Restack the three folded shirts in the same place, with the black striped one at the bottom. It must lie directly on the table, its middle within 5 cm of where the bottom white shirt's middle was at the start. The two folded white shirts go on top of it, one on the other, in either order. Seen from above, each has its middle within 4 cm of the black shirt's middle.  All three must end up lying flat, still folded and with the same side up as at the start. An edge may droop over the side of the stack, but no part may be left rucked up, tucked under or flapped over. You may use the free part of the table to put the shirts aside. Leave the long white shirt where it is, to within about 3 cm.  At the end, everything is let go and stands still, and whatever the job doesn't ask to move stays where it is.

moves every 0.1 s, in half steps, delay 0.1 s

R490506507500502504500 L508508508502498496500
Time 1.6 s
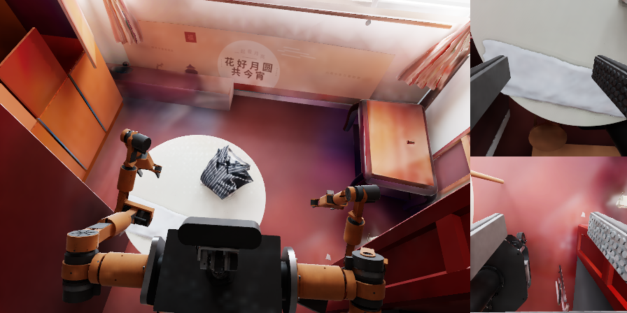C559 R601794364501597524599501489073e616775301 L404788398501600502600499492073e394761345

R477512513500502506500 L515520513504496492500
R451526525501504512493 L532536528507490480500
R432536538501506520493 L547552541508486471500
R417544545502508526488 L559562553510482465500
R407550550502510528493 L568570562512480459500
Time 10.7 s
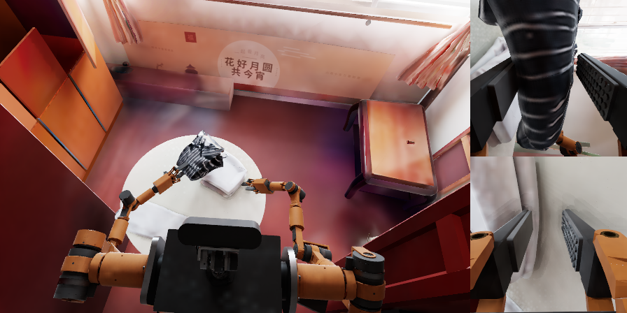C559 R517849414441573535562568462029e569775309 L442815428571507570505400505049e383782298

R500500500
R500500500
R500504498
hold
R498498500
R498494500
R484496507
R473500512
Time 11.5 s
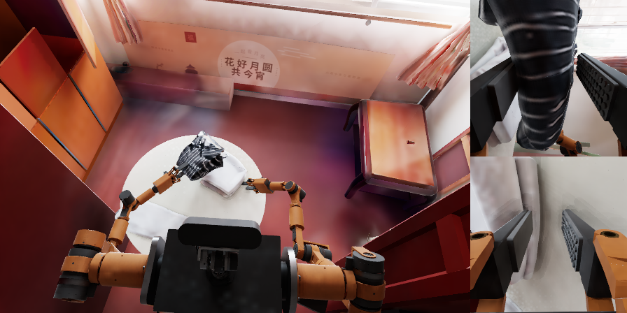C559 R517848415441573535562568462029e569775310 L442815428571507570505400505049e383782298

R467500514
R467500514
R467500514
R469500514
R480502507500500500495
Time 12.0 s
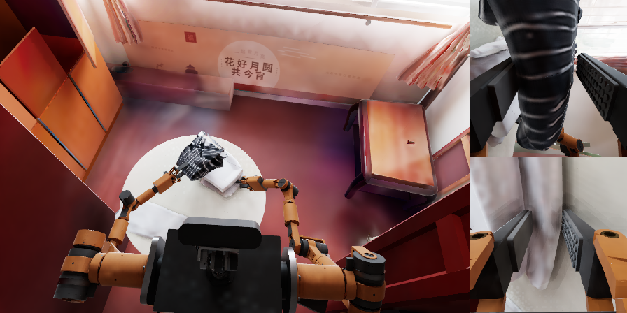C559 R508849418441573535562568462029e566772314 L442815428571507570505400505049e383782298

R494504502500500500495
R502506498500500500489e514504499
R506506496500500500492e518506497
R508506498500500500488
R506502500500500500490
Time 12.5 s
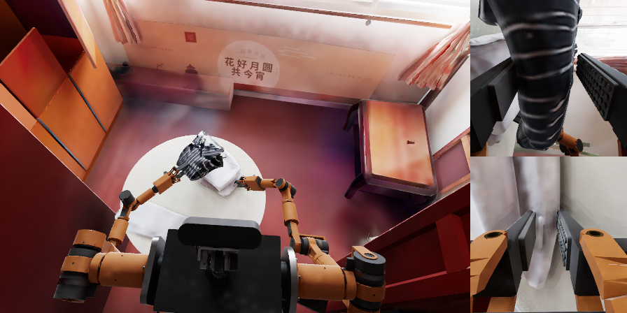C559 R507849419441573535562568462019e567772315 L442815428571507570505400505049e383782298

R502502500500500500482
R502502500500500500482
R500500498500500500482
hold
hold
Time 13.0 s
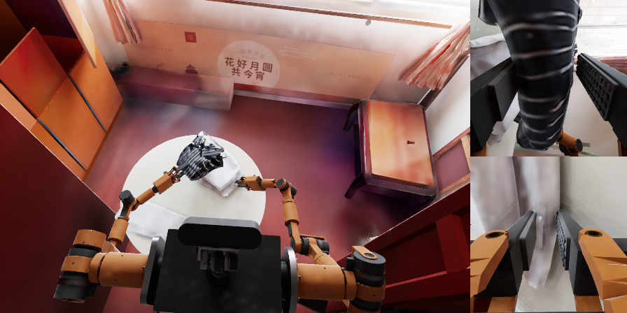C559 R507849419441573535562569462018e567772314 L442815428571507570505400505049e383782298

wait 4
R510496495
R519492487
R527492480
R531492478
R542496469
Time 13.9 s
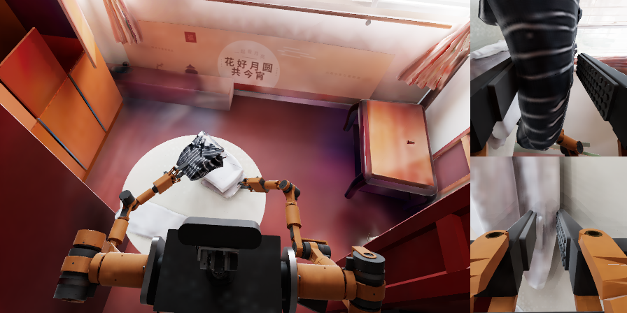C559 R512848415441573535563568462018e569775310 L442815428571507570505400505049e383782298

R550500463
R554502461
R554502461
R554502461
R554500461
